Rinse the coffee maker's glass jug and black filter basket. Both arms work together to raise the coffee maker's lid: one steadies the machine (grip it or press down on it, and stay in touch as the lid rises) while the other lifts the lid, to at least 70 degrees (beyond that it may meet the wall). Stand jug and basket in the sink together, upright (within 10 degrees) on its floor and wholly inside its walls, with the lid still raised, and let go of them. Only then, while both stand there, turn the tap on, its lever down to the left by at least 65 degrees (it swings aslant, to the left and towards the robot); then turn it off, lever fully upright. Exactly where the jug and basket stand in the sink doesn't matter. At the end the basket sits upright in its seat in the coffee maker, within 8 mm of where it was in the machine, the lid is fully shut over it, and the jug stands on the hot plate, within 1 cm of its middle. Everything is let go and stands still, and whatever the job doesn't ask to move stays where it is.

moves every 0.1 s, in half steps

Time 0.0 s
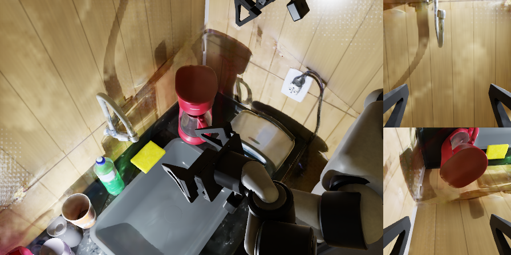C556 R533612408474595516437496422089e610560360 L492613314427538557438497422090e537650230

L515516496501504492500
L530530489500508482500
L525538490502508477500
L512534493503508482500e512530505
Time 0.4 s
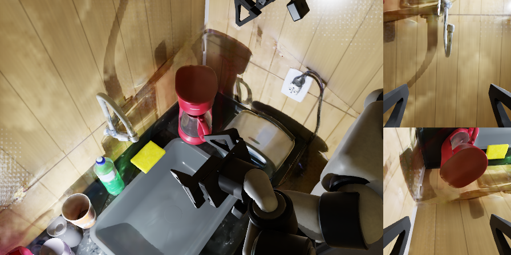C556 R533612408474595516437496422089e610560360 L496619313435546561433505426090e539653230

L507534502504510486494e504532512
L501528504504508489494
L491538518507514486494
L477556529510520481500
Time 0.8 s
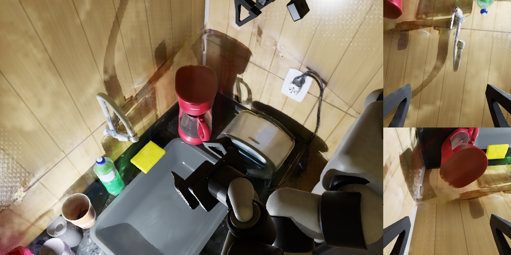C556 R533612408474595516437496422089e610560360 L495627316448550569427516433082e539658232

L486538521507514489500
L484528521506512492500
L475538533510516490500
L472548538510518487500
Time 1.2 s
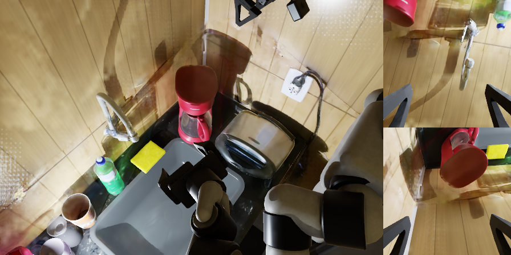C556 R533612408474595516437496422089e610560360 L490637322461551577422527443081e536664236

L478540539510518490492e485518517
L474540541508518491492e484512515
L476546543507518489500
L486524527506510495500
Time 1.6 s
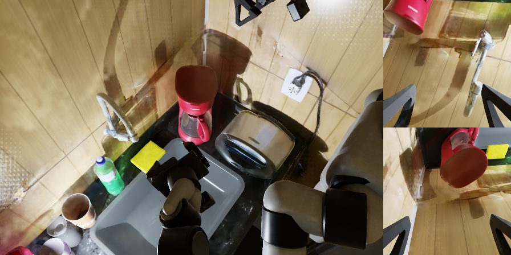C556 R533612408474595516437496422089e610560360 L485646330475550583419536454073e532667240

L490520526506510495500
L488536539506514492500e487508513
L490550547507518489500e486506511
L489524524505508496500
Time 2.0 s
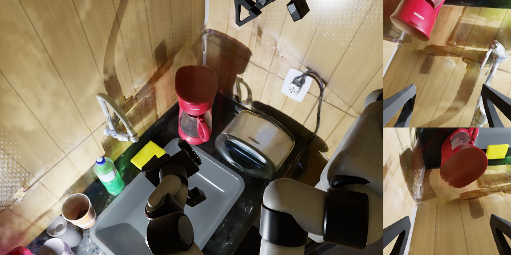C556 R533612408474595516437496422089e610560360 L484655338487549586417542464073e530669243

L496526527502508496495
L495534538505512496495
L500542538503512495495e488488495
L499528527503508497500e490482488
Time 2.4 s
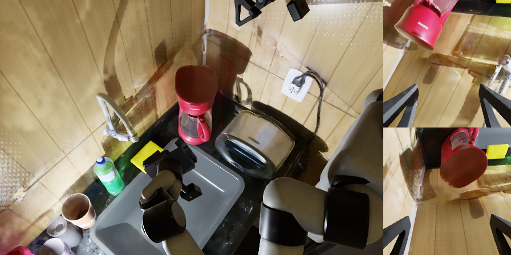C556 R533612408474595516437496422089e610560360 L483662344495547588415545471067e527669244

L505536532499510498500
L514550543499512496500
L511540535499508498500
L511536532497506503493
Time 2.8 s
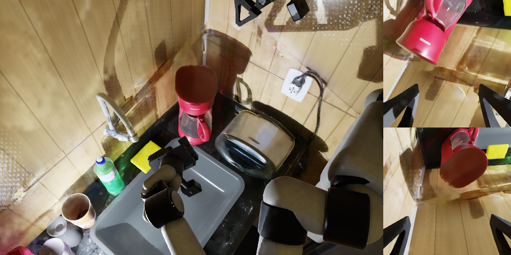C556 R533612408474595516437496422089e610560360 L486671351503549587415547476066e525667244

L516542539495508504493
L524548542496510501500
L510524525
L512522524497502505500
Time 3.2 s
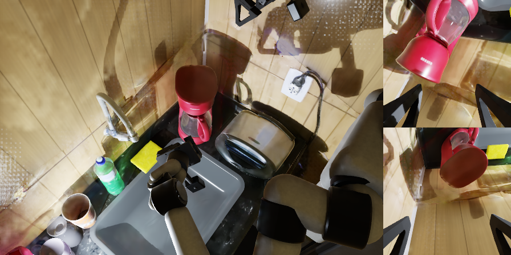C556 R533612408474595516437496422089e610560360 L490680358507553585413545479059e521665246

L521534532492504509500
L534548539488506507500e479488515
L515522524494502508500e484488508
L511516522493500511494
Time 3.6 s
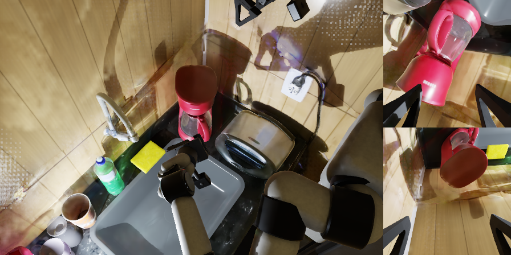C556 R533612408474595516437496422089e610560360 L496689364508559580411540479058e518664248

L520532530487500516494
L542544538485504513500
L520520525492502509500
L515512524490502510500
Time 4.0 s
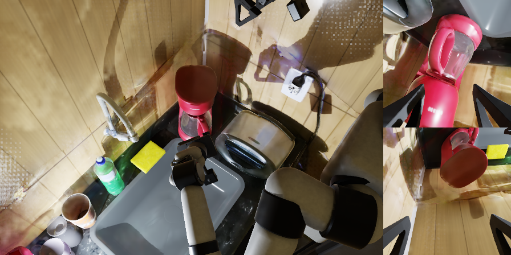C556 R533612408474595516437496422089e610560360 L502697369505567574408532478053e517665253

L517526524481500515500
L533526527483502511500e486502537
L511508517494500508500e488494517
L502502512490500510500
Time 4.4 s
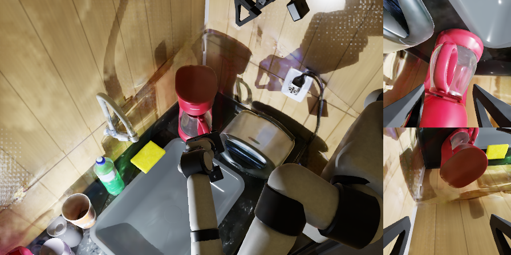C556 R533612408474595516437496422089e610560360 L507702372501575566406523476053e514665259

L507508512486500514500
L520508515485502510500
L514504514489500506500
L508502509488500510500
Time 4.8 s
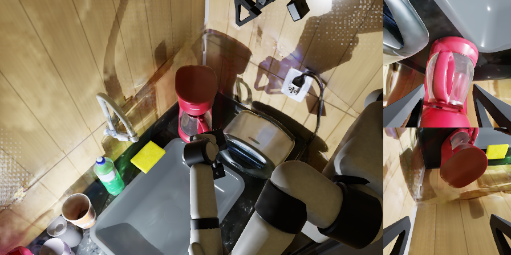C556 R533612408474595516437496422089e610560360 L509705373496582557404513474053e512665264

L511500507483502511500e477478532
L514496507482504510500e472470536
L502492509489502509500
L502490506486502509500
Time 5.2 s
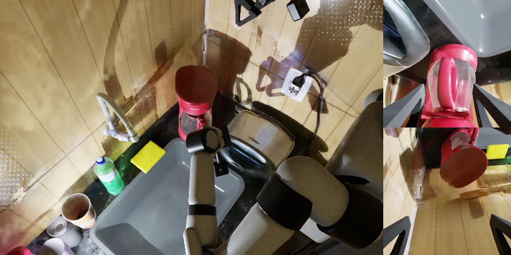C556 R533612408474595516437496422089e610560360 L512705373492587548403505475053e509661269

L507494499481504508500
L504490505489504506500
L495488509e490482510
L497496505e495490504
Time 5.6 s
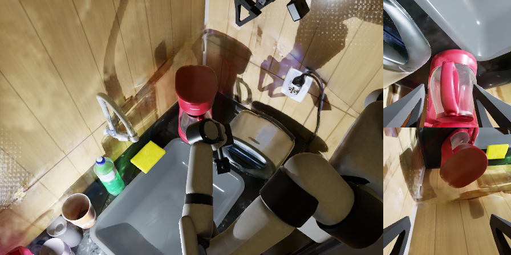C556 R533612408474595516437496422089e610560360 L513705373490591540403500477053e505657274

L500496503
L498496504
L500498503
L501498504
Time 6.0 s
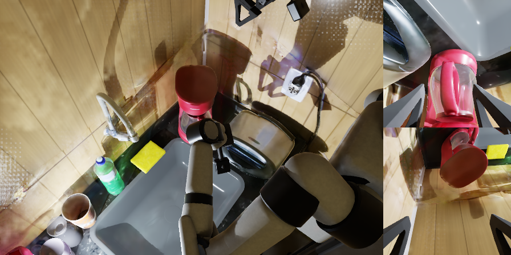C556 R533612408474595516437496422089e610560360 L513705373490591540403500477053e505656274

L500498503
hold
L498510517
L494522533
L495528538500502500495
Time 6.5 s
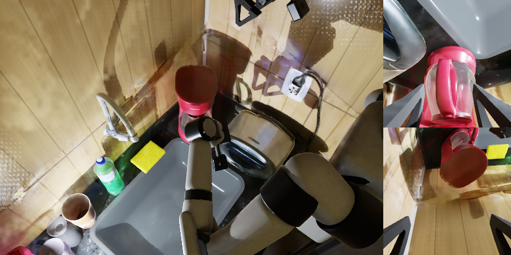C556 R533612408474595516437496422089e610560360 L511707377489591541403499476052e506658277

L503526532499504498495
L502524524
L501518517e498498517
L503516513500502500494e496492511
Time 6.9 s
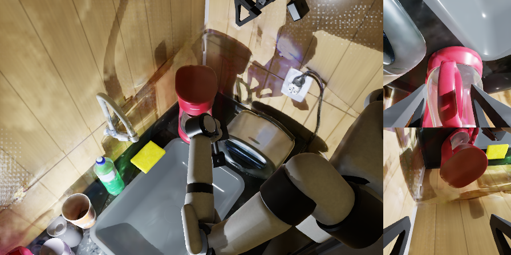C556 R533612408474595516437496422089e610560360 L511712382491591540402500478047e507661282

L499510514501500502493
L495508512
L497508513
L497508513
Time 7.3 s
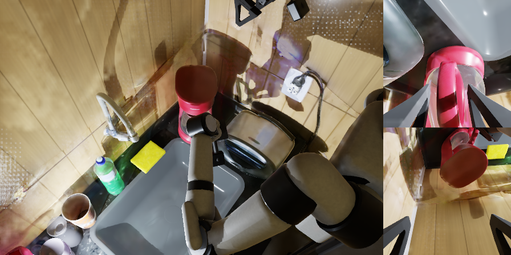C556 R533612408474595516437496422089e610560360 L510714384490591541403499477042e507661284

L497510513
L501506507
L503502503499502498460e495490504
L503500500499502498460e494488502
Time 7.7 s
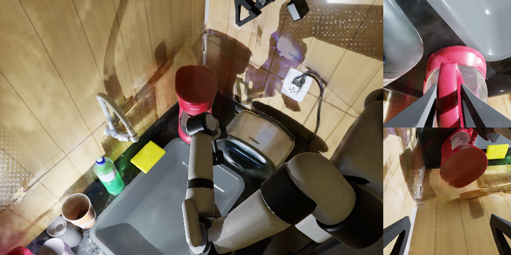C556 R533612408474595516437496422089e610560360 L510715385491591540402500478024e507661285

L498498501500500500474
L497500500501498502478
L497498500501498502478
L497500500500500500478
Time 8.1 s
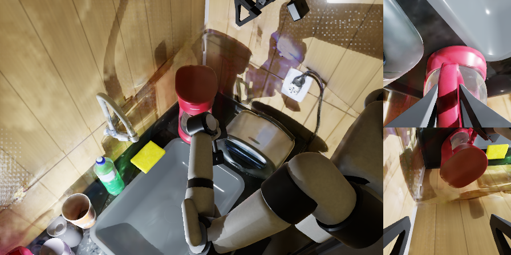C556 R533612408474595516437496422089e610560360 L510715385491591541403500478023e507660285

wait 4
L497496490
L492490478500504500490
L481492458498508501490
L473494447501510502490
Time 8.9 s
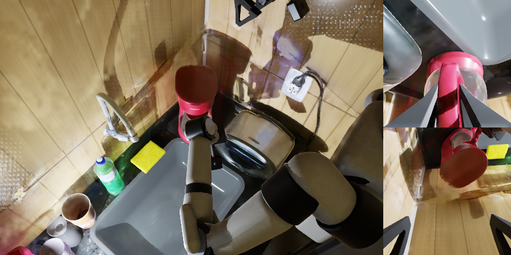C556 R533612408474595516437496422089e610560360 L509714379493591541402501482023e506658280

L465496438501510502490
L466500433498512501490
L469498440500512500490
L468494441501512502490
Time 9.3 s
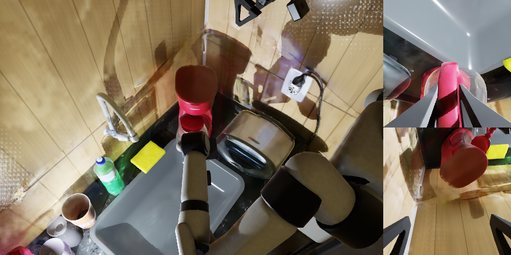C556 R533612408474595516437496422089e610560360 L503715366497591540400501491023e504652269

L468496438501514502490
L467498434501514502490e494426448
L476494458501508502490e493434469
L473490455501504504490
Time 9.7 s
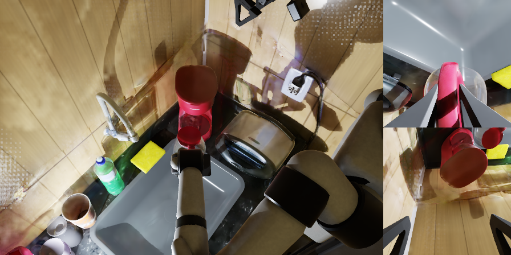C556 R533612408474595516437496422089e610560360 L498715354501592540400502498023e504640260

L474486449504504505490
L479492437500506503490
L486500442e510440468
L495500450502498499490e511442473
